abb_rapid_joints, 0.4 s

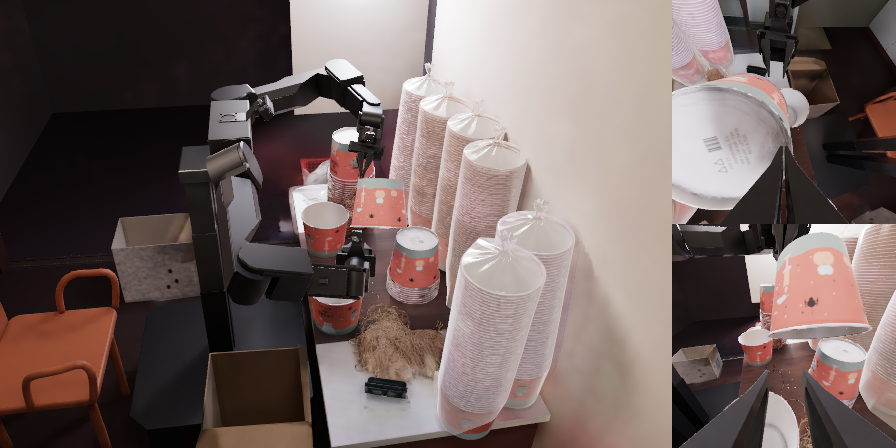R joints -24 79 45 -92 -42 59 -38, 317 -303 296, 23 97 -6, 97 -24 -1, 33. L joints 96 -16 -93 92 104 -27 -48, 357 -119 407, -25 -66 -70, -97 22 14, 1. Camera 80 -1607 1277, 11 82 -56, 99 -13 0
T_ROB_R: MoveAbsJ [-23.6,79.2,44.8,-92.5,-42.1,59.1,-37.5], vmax, fine, tool0;
T_ROB_R: g_MoveTo 32.6;
T_ROB_L: MoveAbsJ [96.0,-16.2,-92.9,92.1,104.0,-27.1,-48.0], vmax, fine, tool0;
T_ROB_L: g_MoveTo 1.1;

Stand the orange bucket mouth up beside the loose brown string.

T_ROB_R: MoveAbsJ [-16.6,75.1,38.5,-90.9,-35.7,58.3,-56.6], vmax, fine, tool0;
T_ROB_R: g_MoveTo 38.2;
T_ROB_L: MoveAbsJ [89.0,-23.9,-86.6,105.5,98.9,-26.7,-37.7], vmax, fine, tool0;
T_ROB_L: g_MoveTo 0.0;
